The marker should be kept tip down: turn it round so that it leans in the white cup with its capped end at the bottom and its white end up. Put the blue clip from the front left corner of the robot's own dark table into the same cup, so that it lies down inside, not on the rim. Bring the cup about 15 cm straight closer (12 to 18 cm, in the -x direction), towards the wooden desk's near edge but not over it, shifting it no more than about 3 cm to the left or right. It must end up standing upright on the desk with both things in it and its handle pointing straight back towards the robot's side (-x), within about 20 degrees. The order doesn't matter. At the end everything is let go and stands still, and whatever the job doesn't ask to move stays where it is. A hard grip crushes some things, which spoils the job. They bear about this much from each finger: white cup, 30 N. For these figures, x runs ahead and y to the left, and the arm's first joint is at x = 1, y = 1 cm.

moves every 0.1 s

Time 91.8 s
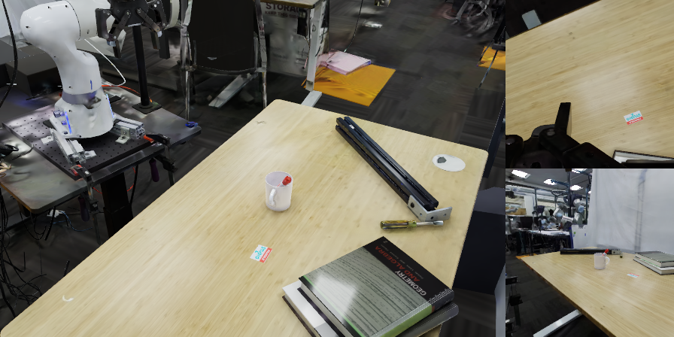C533 R436594503509599487579501562088e350521601

R512509500499500499460
R524518499497500498460
R546534498495501496460
R562548499494502495469
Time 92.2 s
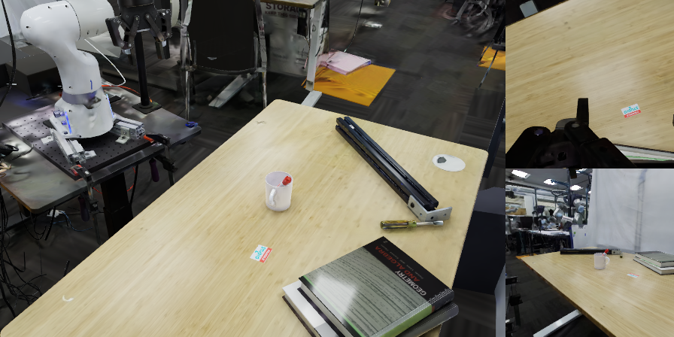C533 R443599502511598483578502562060e353519598

R572557500494502494479
R575561500494502493489
R575561499494502493500
R575560498494502493500
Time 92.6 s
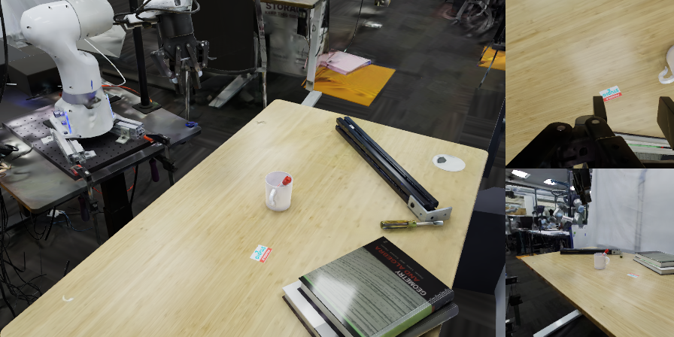C533 R465616502517596476579501561044e367515588

R574559496493502494500
R574558494493502494500
R575558492493503494500
R577558491494503493500
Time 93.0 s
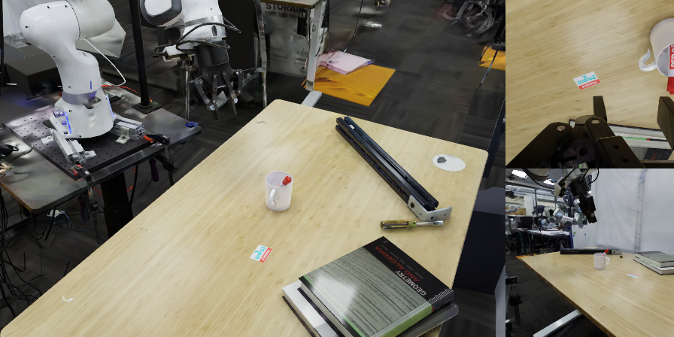C533 R483631503521593469580502560044e383515576

R578560491495503493500
R579562491497503493500
R575561491498504494500
R572560491499504496500
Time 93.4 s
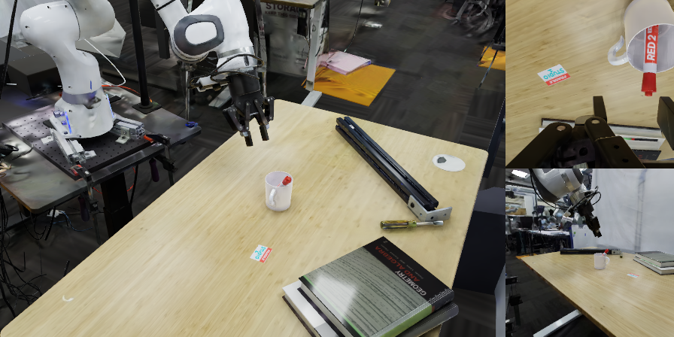C533 R505650502525590463582501558044e403524556

R558548492499503497500
R544536491498502498500
R527519491497502499500
R515507491497502499500
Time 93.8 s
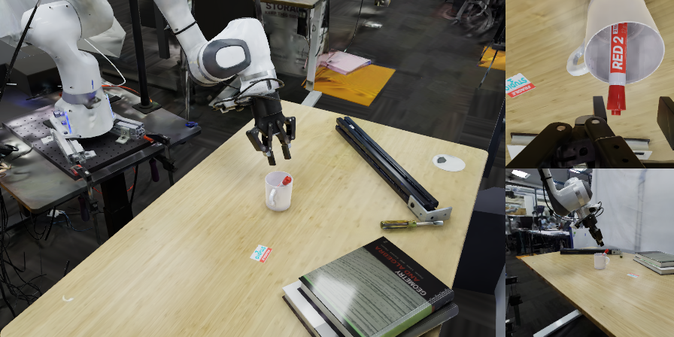C533 R517662501527589464582498557044e415533548

R506499492497502500500
R502496493497501500500
R499496495497501501500
R499497496
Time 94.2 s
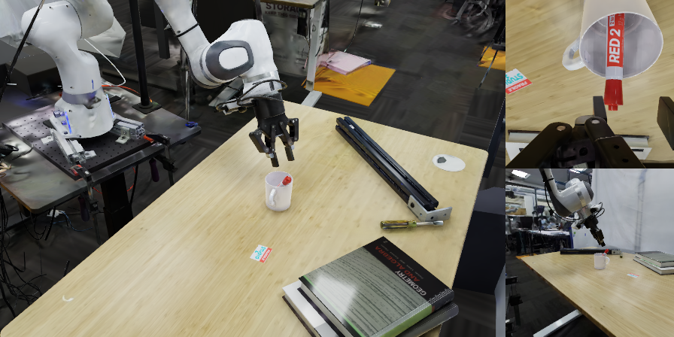C533 R519662500527589463583499556044e416534547

R498497497
R499498498
R499498499
R498498499
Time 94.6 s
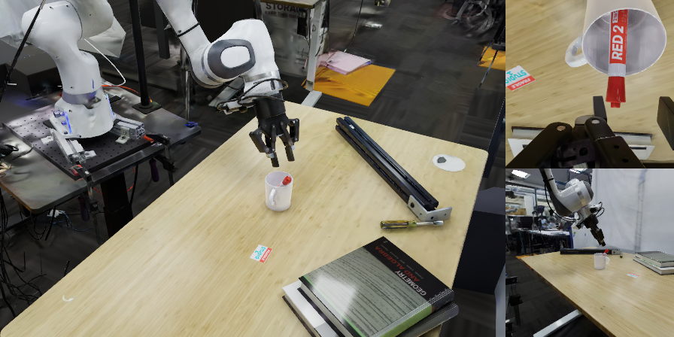C533 R519662500526588461583500556044e416534548

R498498500
R498498500
R499498500
R499498501
R499499501
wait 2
R498500501
R500509496500504500500
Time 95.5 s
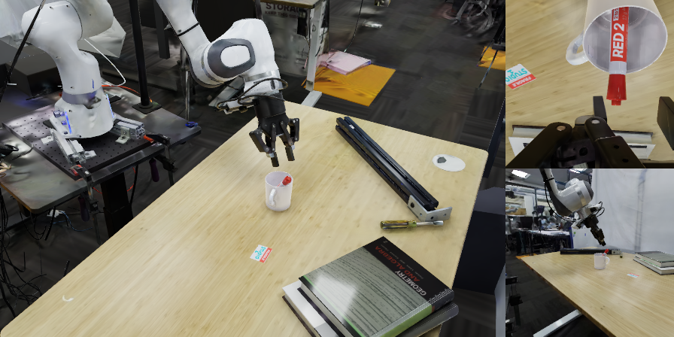C533 R519661499526588461583500555044e416534548

R503517491500507500500
R506525487501509500500
R511532485501509500500
R514532486501506499500
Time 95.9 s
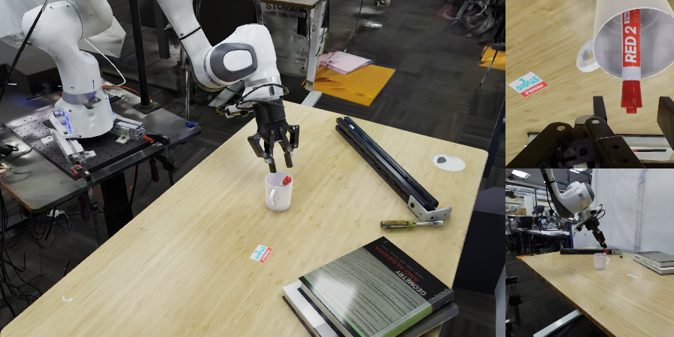C533 R518666497522588459588501548044e419536547

R515530488501503499500
R513523491
R511515494
R510510496
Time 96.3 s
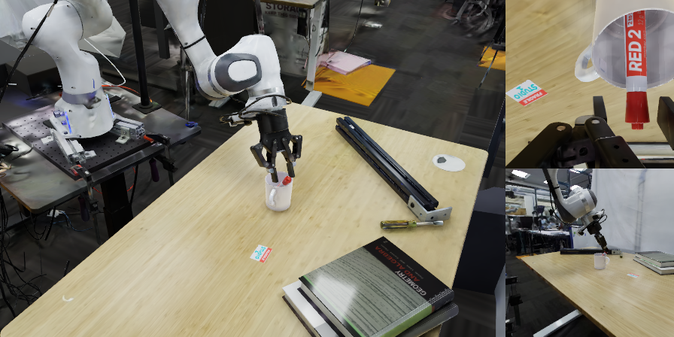C533 R519670494521588458589501546044e422540545

R509508498
R508507498
R507508499
R506508499
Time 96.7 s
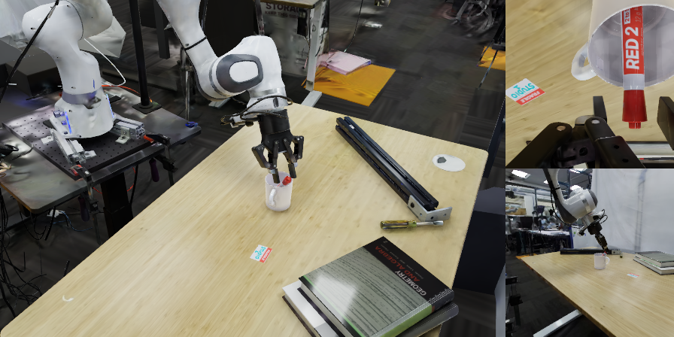C533 R520671494521588458589501546044e422540545

R505506499
R504504500
R503501500
hold
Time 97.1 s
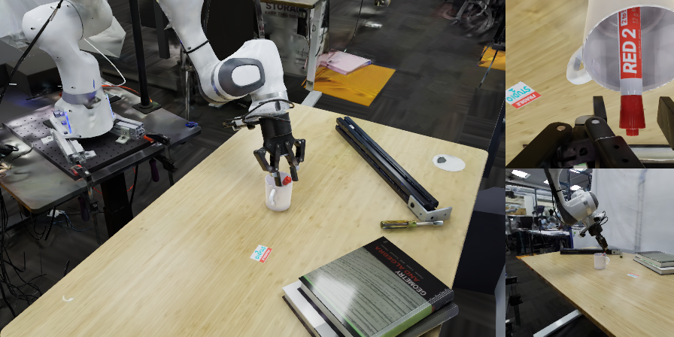C533 R521673494521588458589501546044e424542544

R500498501
R499498501
R499499501
R498499501
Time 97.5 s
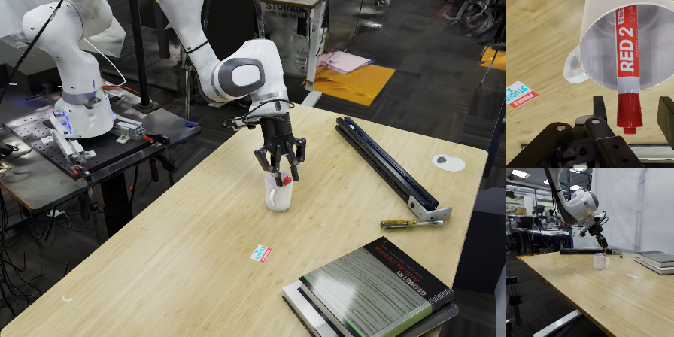C533 R522672494522588459588500547044e424542544

R498499501
R498499501
R498499501
R498499501
R498499501500500500460
R498499500500501500460
R497499500500501500460
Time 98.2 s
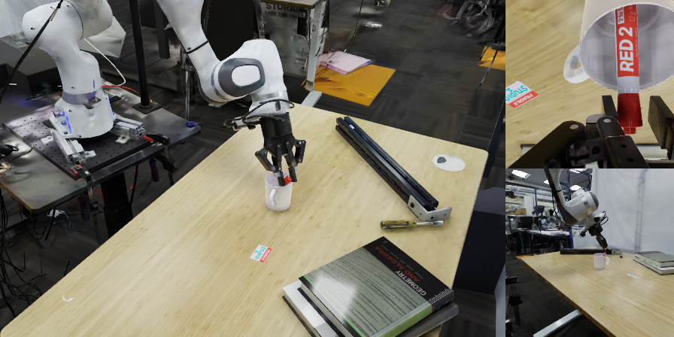C533 R522672494522588459589500547026e424542544

R498499501500501501469
R498499501500500501479
R498499501500500501482
R499484498500500501482
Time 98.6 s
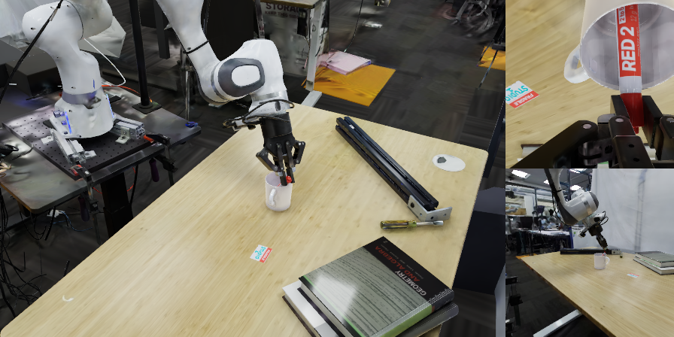C533 R522672494522588459589500546017e423541544

R501468495500500501482
R503448491
R502435488
R491442491503489508490
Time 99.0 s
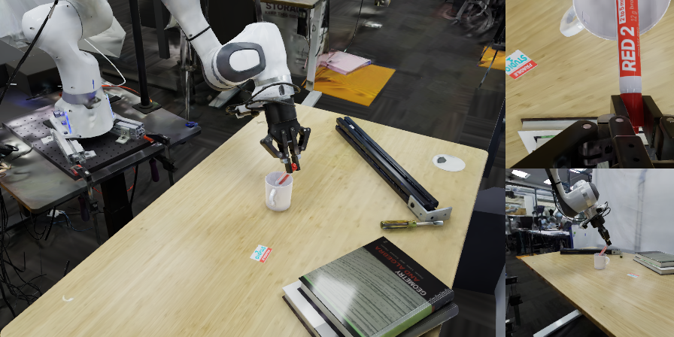C533 R524661491524588458589498546017e420538545

R480456496505477514490
R470482502508468519490
R472497504508472517490
R470510507509468518490
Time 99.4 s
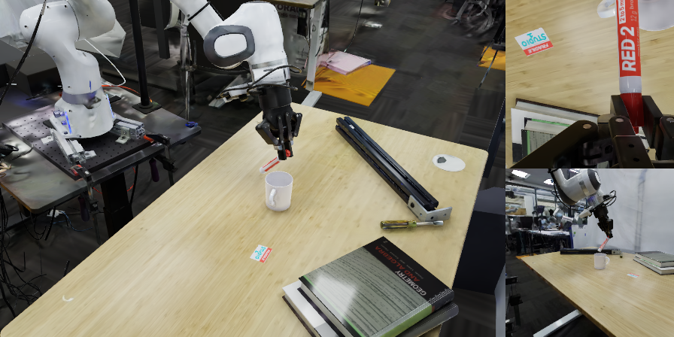C533 R518651489519593468572508569017e411532544

R469516511510462520490
R467518512512457523490
R467519512512454524490
R469520511513452523490
